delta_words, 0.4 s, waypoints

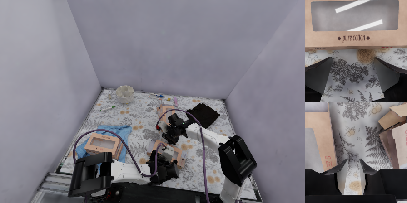R 142 778 340, -36 92 15, 39 0 92, 24. L 80 785 199, 27 72 64, 91 2 -41, 88. Camera 805, 2 75 66, 100 -3 0

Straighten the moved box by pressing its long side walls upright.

R left 2 down 2 near 4 tipaway 0 L right 8 up 3 away 5 tipaway 1 tipright 1 open 1
